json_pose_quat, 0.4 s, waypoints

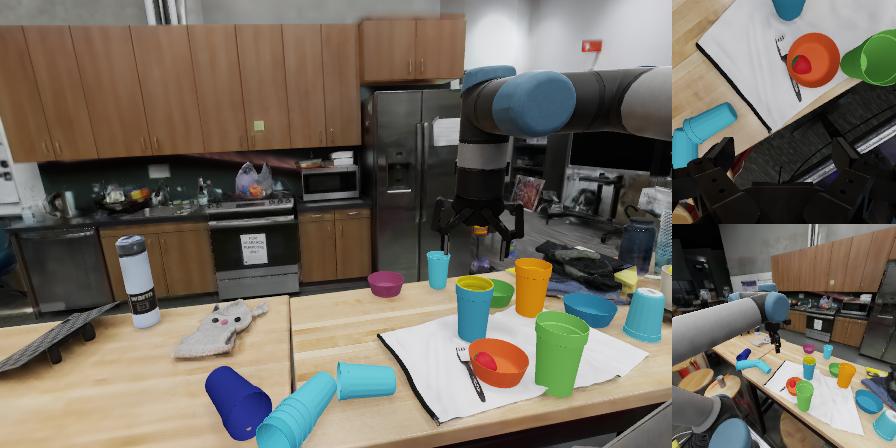R 343 53 311, 4 0 -100, -62 -78 -3, 85. Camera -152 428 540, 93 -24 -27, -26 -96 -6
{"arm": {"position": [0.343, 0.053, 0.311], "rotation": [0.009, -0.944, 0.329, -0.019], "gripper": 0.085}}

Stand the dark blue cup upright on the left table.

{"arm": {"position": [0.381, 0.240, 0.247], "rotation": [0.021, -0.991, 0.108, -0.078]}}
